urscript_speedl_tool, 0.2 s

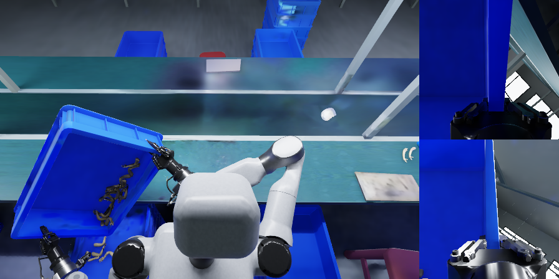R -246 738 492, -75 -26 61, 58 -70 41, 16. L -710 983 235, -68 -13 72, -58 70 -42, 16. Camera 1165, 0 82 57, 100 0 0

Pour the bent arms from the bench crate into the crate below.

speedl(in_tool([-0.001, -0.005, 0.000, 0.00, 0.00, 0.00]), a=5) # right
rq_move(255) # right
speedl(in_tool([-0.002, 0.007, -0.001, 0.00, -0.02, 0.00]), a=5) # left
rq_move(255) # left
